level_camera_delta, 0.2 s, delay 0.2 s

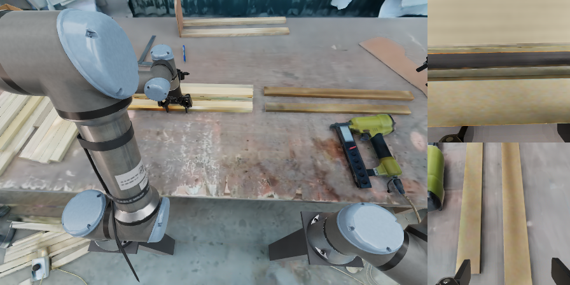R 856 626 687, -52 85 4, 8 0 100, 87. L -193 745 633, 0 100 0, 100 0 -6, 88. Camera 757, -3 85 52, 100 3 0

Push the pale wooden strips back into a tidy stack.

R500500500500500500501 L501501505500500500499
